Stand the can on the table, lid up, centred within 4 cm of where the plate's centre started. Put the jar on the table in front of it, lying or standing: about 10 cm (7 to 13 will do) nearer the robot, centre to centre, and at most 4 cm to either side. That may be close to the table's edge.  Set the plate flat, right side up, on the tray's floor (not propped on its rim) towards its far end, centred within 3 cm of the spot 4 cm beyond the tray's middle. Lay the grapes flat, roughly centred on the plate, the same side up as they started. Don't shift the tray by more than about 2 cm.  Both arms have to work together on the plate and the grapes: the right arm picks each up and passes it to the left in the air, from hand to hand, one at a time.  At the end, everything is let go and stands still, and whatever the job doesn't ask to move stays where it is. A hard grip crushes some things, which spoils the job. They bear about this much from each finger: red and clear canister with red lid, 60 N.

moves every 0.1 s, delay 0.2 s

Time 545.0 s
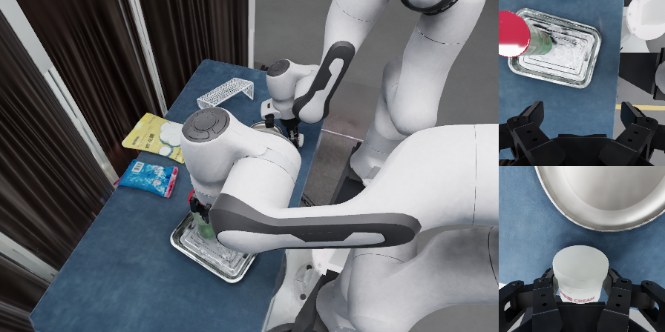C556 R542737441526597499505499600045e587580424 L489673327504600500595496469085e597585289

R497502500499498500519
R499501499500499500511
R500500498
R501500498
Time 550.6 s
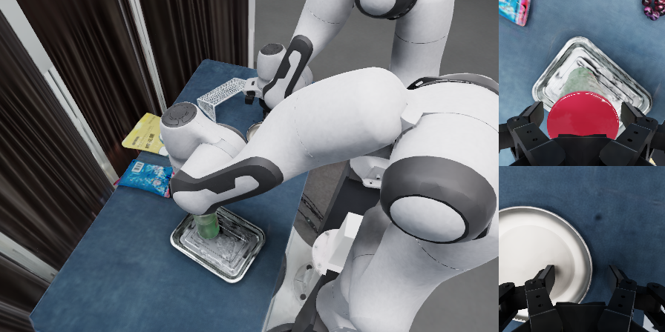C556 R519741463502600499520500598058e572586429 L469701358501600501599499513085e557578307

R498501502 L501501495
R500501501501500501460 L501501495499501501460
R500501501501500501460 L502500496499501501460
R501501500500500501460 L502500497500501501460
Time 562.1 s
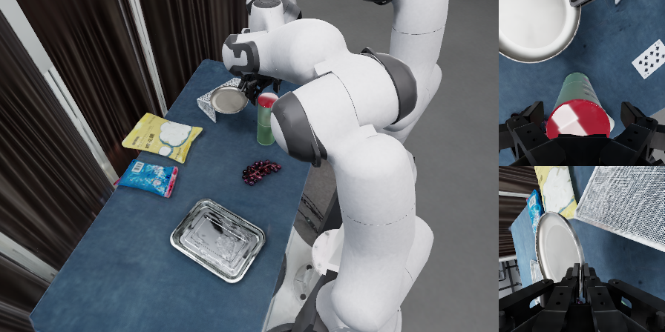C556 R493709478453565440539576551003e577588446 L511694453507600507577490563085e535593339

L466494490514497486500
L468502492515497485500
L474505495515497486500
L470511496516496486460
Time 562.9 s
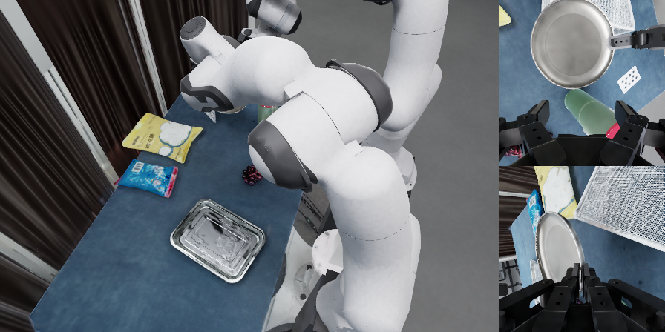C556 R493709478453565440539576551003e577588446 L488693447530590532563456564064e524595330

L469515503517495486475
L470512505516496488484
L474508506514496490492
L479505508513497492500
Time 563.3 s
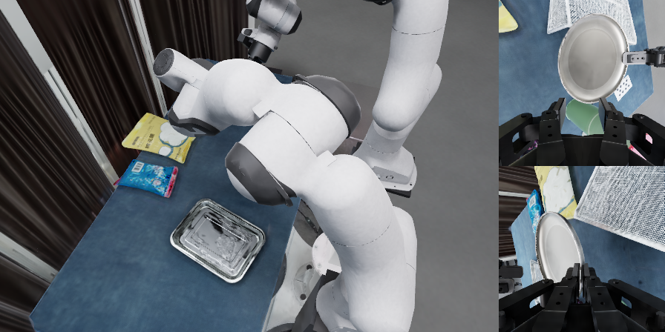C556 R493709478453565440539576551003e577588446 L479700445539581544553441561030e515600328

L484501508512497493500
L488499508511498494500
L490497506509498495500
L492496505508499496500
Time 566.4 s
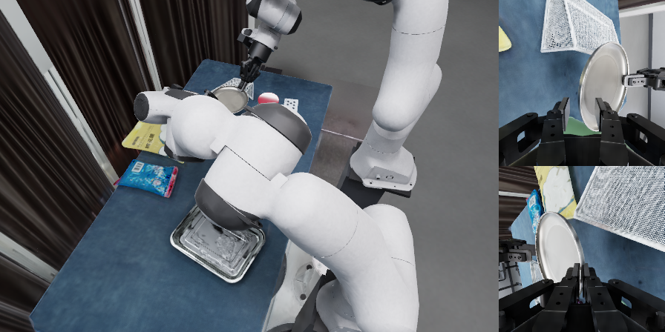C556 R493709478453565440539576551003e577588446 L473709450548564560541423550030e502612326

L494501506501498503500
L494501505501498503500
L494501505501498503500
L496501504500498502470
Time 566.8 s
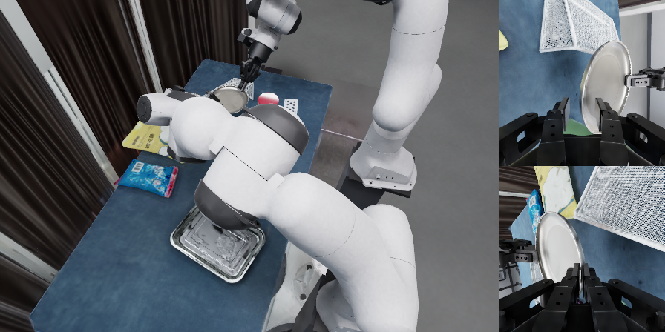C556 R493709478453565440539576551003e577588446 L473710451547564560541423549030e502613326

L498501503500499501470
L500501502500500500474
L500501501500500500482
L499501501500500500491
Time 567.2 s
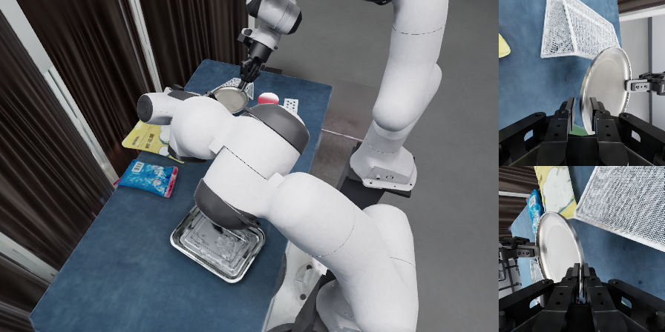C556 R493709478453565440539576551003e577588446 L472710452545565561542424549009e502613326

hold
hold
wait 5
R500499500500500501523
R500499500500500501523
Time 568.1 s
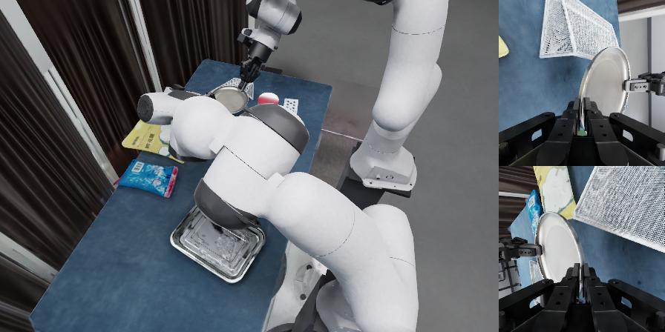C556 R493709478453565440539576552003e577588446 L472710452546564562542423549004e502614327

R500499500500500501521
R500499500500500501512
L502499500
L502497500
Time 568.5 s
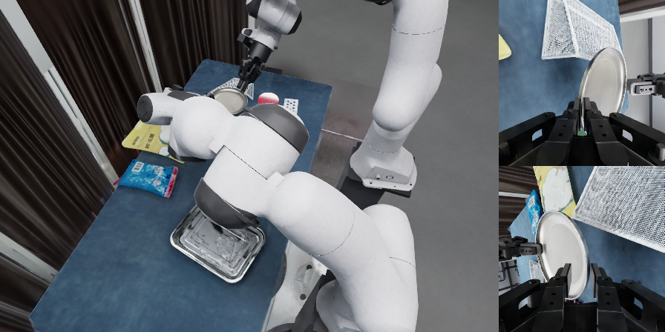C556 R493709478453565440539576552026e577588446 L472711452545565561542424549004e501614327

L502497500
L502497500
L502497500
L502497500
L501498499
L501498499
R503497502501498500500 L499499490499501500497
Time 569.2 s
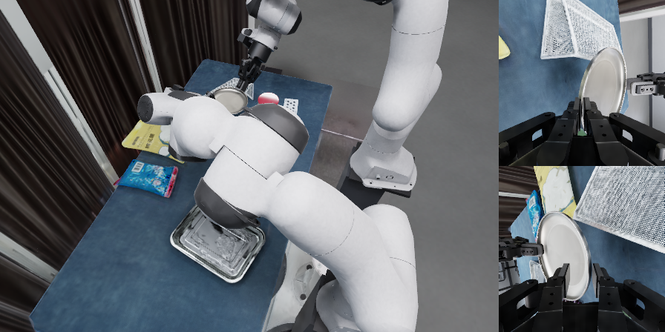C556 R492709478453565440539576552026e577588446 L472710452545564561542424549004e501614327

R505495504503496500500 L498499481499503501497
R507491506505492500500 L497499466498506502497
R510489507508489499500 L497499452497509503497
R511487507509488498500 L498500444496510504497
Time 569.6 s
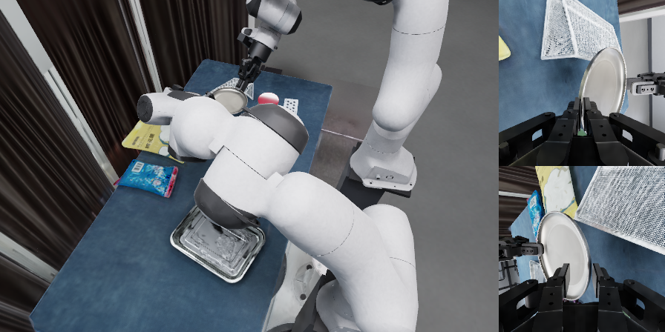C556 R492708478453565440537576554026e578588445 L471710451546565561543424548004e501613326

R506489499510487498500 L499500439495511504497
R502492490510486498500 L500501437494511504497
R497495481510485498500 L501501437494511504497
R496498482509488498500 L503501450495509504497
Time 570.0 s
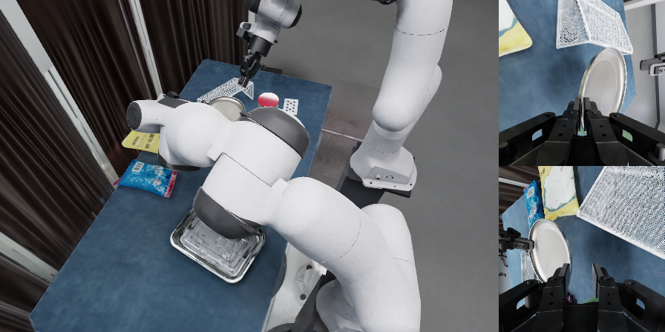C556 R494705479459570441530571564026e579586443 L469710437549567556550426545004e502610321

R493501479510488498500 L502501450495509504497
R493503477511488498500 L501502448495510504497
R492504473512487498500 L500502443495511504497
R495504478511490498500 L500501451496509503497
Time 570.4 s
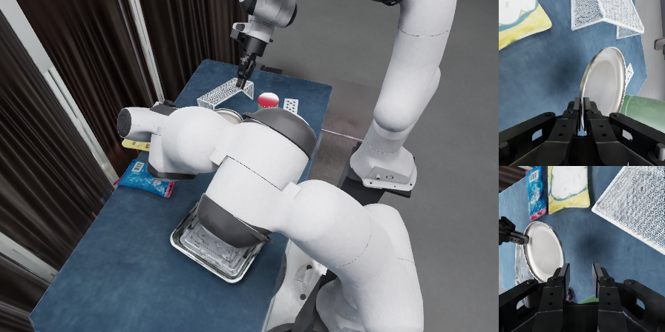C556 R491703473466574441522567571026e579585440 L467711425550571550556429543004e504606316

R495504476511490498500 L499501450496509503497
R496505475512489498500 L499501448495510503497
R496505472513488498500 L499502444495511504497
R497504476511490498500 L500501452495509503497
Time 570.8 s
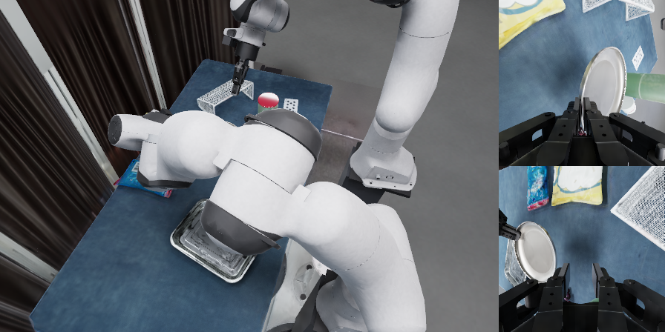C556 R487703465473578444514561578026e579584437 L465711413552573544562432540004e506603313

R498506473511490498540 L499501451496509503497
R500507471512490498540 L500501449496510503497
R500509467513489499540 L499501444495511503497
R501507473511491499540 L500500452496509502497
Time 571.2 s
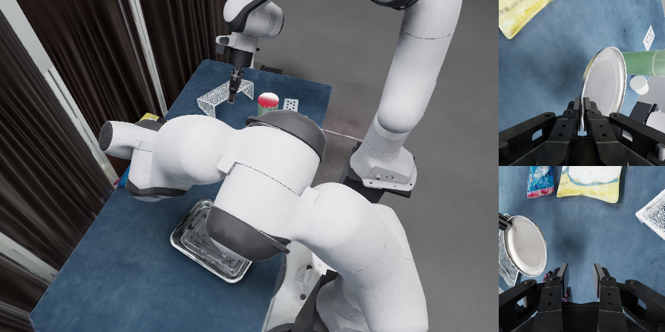C556 R485704456479582448504554584037e579584434 L462712401552576538568436536004e507601310

R501508470511491499539 L499500451496508503497
R502508470512491499530 L499500449496509503497
R502510466513490499521 L499500444495510503497
R502508472512492498512 L501499453496509502497
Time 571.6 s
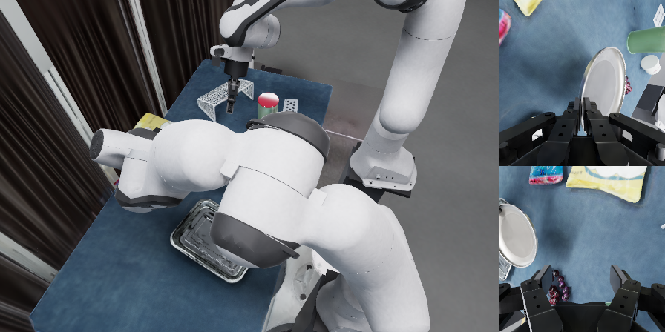C556 R484706446484586452495548588073e579583430 L460713389552579532572439532004e509599308

R506508471512492498500 L500499452496509502497
R509509471512491499500 L500499450496510503497
R511510469513490499500 L500500445495511503497
R510508475511493499500 L501499453496508502497
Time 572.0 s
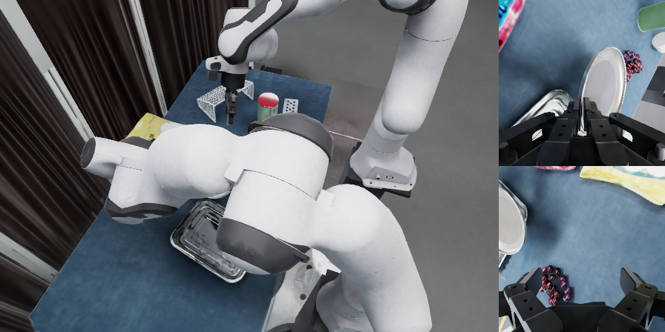C556 R484709436489590458485540590085e580582427 L458714377552581525577442528004e510598306

R514510473512492499500 L502502452496509502497
R518511471512491500500 L503506451496510503497
R522513469513490500500 L503509448496511503497
R525514464514489500500 L505512453496510503497
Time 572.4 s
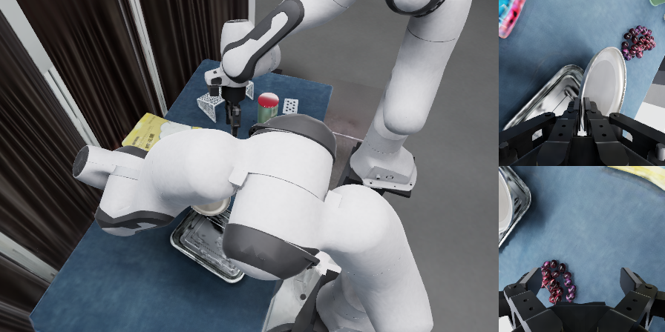C556 R487712427493593465475532591085e581581424 L455715365551584519581446523004e511596304

R526514463515488500500 L506515459496509502497
R525512464514489501500 L507516466496508502497
R524513465514488502500 L506512476497505502497
R522514469514488502500 L505509484498503502497
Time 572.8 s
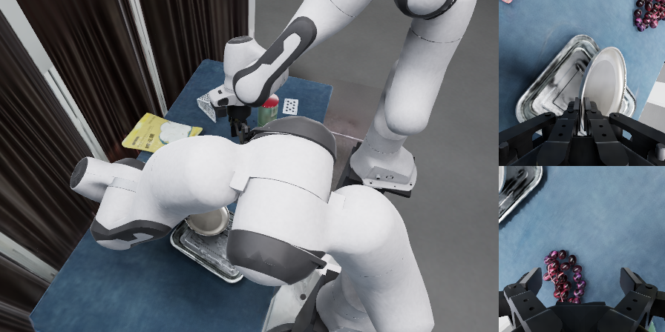C556 R494717416498597475463523590085e583581420 L456719353551585512584448517004e512596303

R519513473513489502500 L504505489499502502497
R512508482510493502500 L503503491
R507510488509493502500 L503502491
R503511493509493502500 L503502491
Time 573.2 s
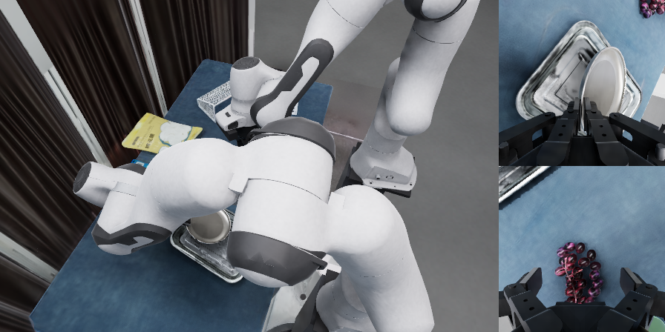C556 R500722407501599485451514586085e584580417 L456721351550586510584449515004e512596302

R502513495509493502500 L503502491
R501515493508493502500 L503501492
R499513492506495502500 L502500494
R498513493505496502500 L501499497
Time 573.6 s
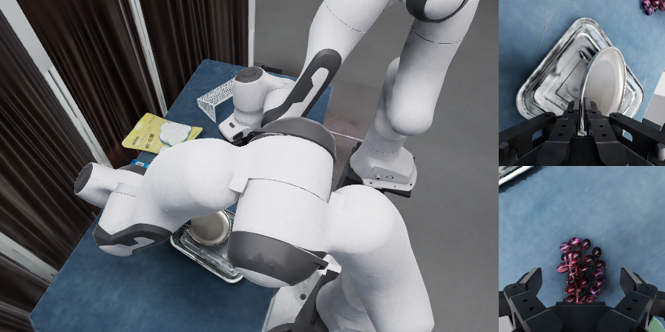C556 R502725406501600492444507582085e583581416 L457722350550586509585449515004e512596302

R497512495505496502500
R496512496505496502500
R496512496505496502500
R496510496504497502500
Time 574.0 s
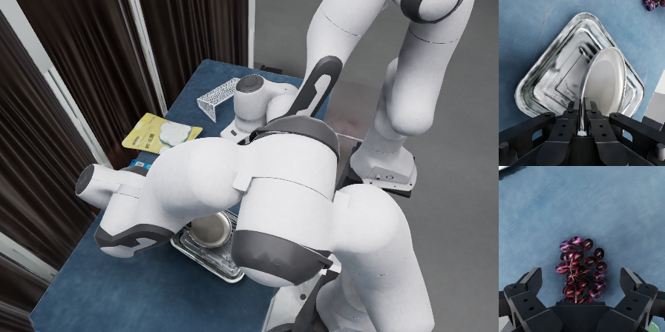C556 R502728406502600497439504579085e580581417 L457721349549587509585450515004e513595302

R495508496503499502500
R495505496502500502500
R494503497
R494502497
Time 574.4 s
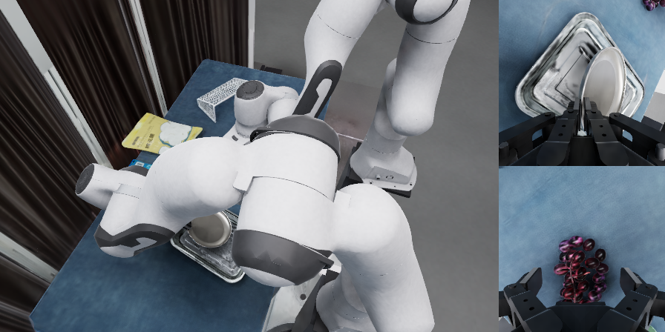C556 R503730405502600499437502577085e578582417 L457721349549587509585450515004e513595302

R494502497502501502500
R495502497
R496502497
R497501498
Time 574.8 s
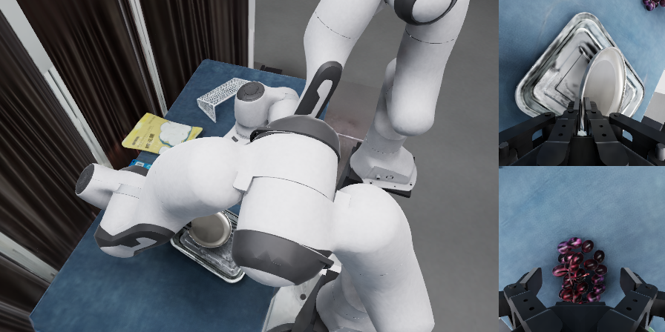C556 R502730405501600500437500578085e578582417 L457721349549587509585450515004e513595302

R497500500
R498500501
hold
hold
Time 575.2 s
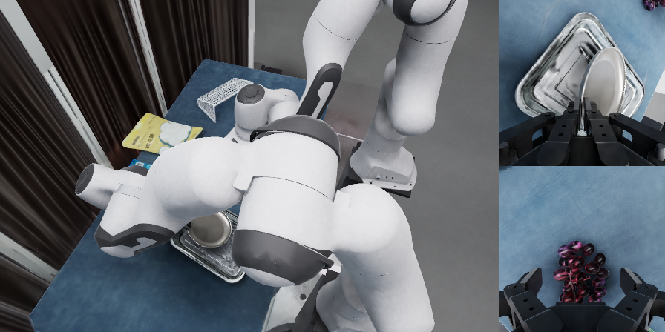C556 R501731404500600501437500578085e577583416 L457721349549587509585450515004e513595302

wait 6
R500504500 L499503500
R500509499 L499507500
R499521499 L498516500
R497531498 L498523499
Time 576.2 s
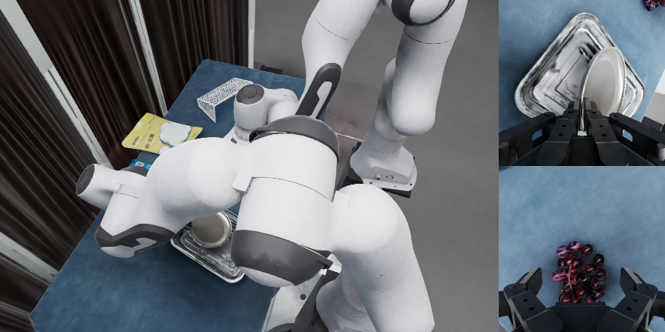C556 R501731405500600501437500578085e575583417 L457722349549587509585450515004e512595302

R496534498499501501500 L497528499
R496534498 L496529498
R496525498 L495528498
R496517498 L493527498
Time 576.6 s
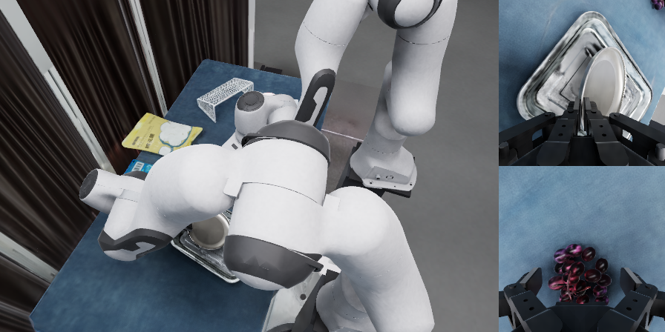C556 R502739404500600501437500578085e570586417 L457729350549587509585450515004e510598302

R495508498 L493524498
R495503498 L494525498
R496501499 L495522498
R497500499 L497518498
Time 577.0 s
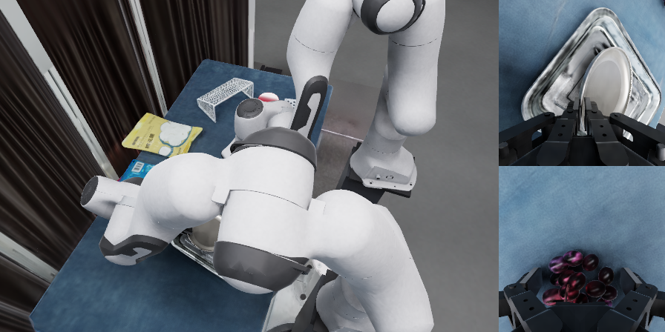C556 R501743404501600500437500578085e565589418 L456733349550586510585449515005e506601302

R498500499 L498515498
L498513498
R499500499500501500460 L498512498499500501514
R499500500500501500460 L499512498499500501513
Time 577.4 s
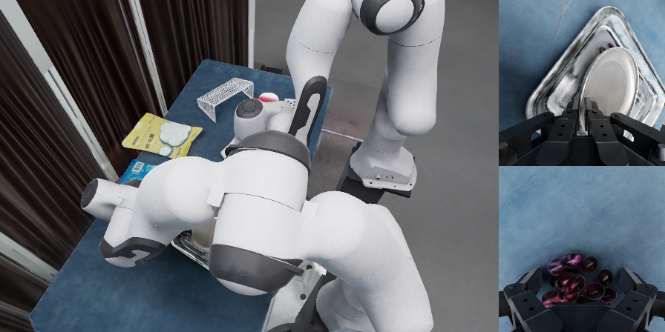C556 R501743404500600500438500578085e565589418 L455734349550586510585449515005e505603302

R500500500500501500460 L499510498499500501512
R500500500500500500460 L501504499
R500501500500500500460 L501497499
R501501501500500500460 L500493499
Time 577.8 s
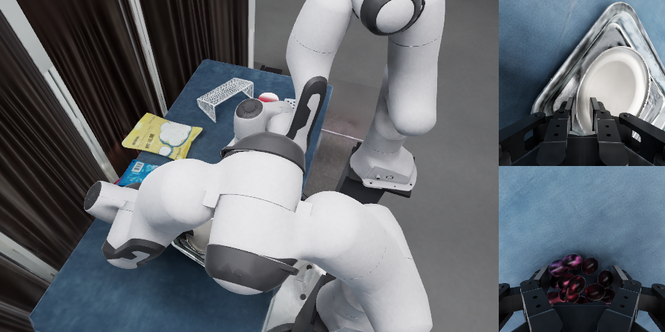C556 R500743404500600500438500579064e565589418 L455739349549586509585450515018e504604302

R501501500500500500460 L500493499
L500493499
L500493499
L501494499
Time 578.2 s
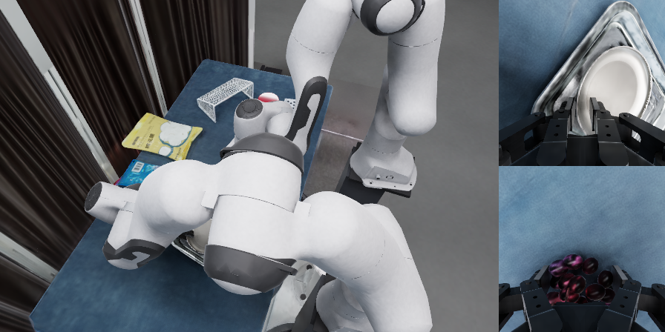C556 R500743404500600500438500579064e565589418 L454739349549587509585450515018e503604302

L502495499
R501496501 L501493499500501499500
R501490501 L499491499501501500500
R500477501500501500490 L494483499504502501500
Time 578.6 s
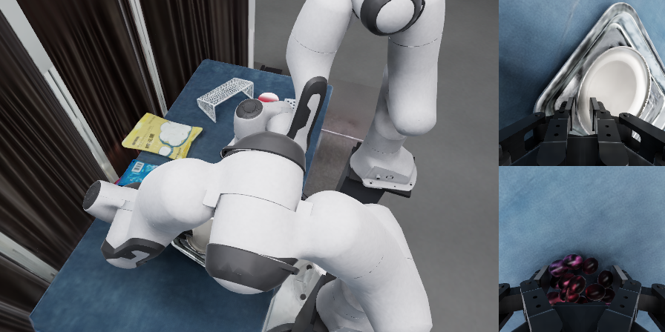C556 R500743404500600500438500579064e565589417 L454737349549587509586450515018e504603302

R500464501500502500490 L490476499506503503500
R499458503500508499490 L491469502508504503540
R500456505500513499490 L495466506510504503540
R500461508500520499490 L502465510511505503540
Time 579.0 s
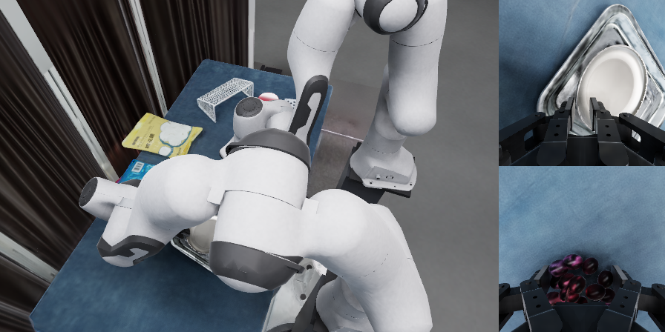C556 R499739404499600500440499580064e568587417 L451733348546588509587453512021e506601302

R500468509500525499490 L507466513512505504540
R501473509500527498490 L512467514512505504540
R500476509499529498490 L515469514511505504539
R499477509499529498490 L516473515511505504530
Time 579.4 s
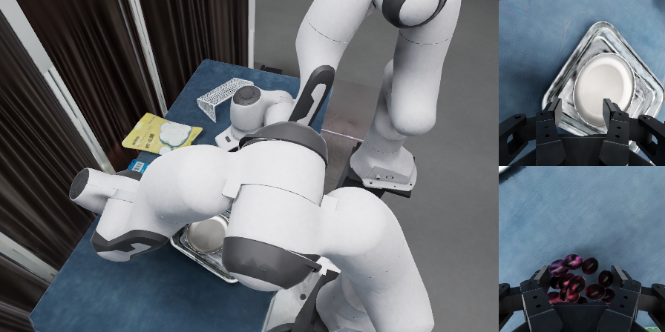C556 R497731406498600501458498591064e574584417 L450722352543589514590456505055e512596302

R497477510499530498490 L516478516511505504522
R497476510499530498490 L517485519511505505514
R497476509499530498490 L516491521511504505506
R497476509499530498490 L515496522511504506500
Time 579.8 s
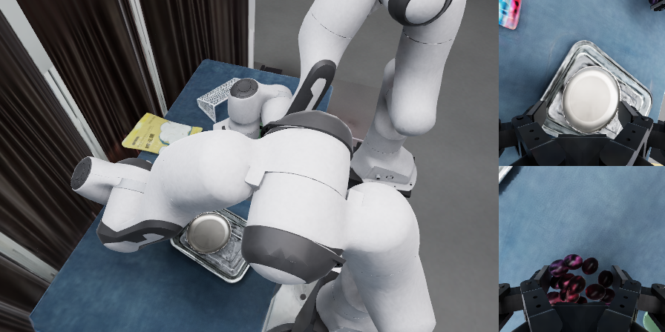C556 R495728408498600501487499599064e576583417 L453714357541589519591459497085e518592302

R498476508499529498490 L514498523511504506500
R498476508499529498490 L513498523512504506500
R498476507499529498490 L513497522512504507500
R498477507499530498490 L512497522511504507500
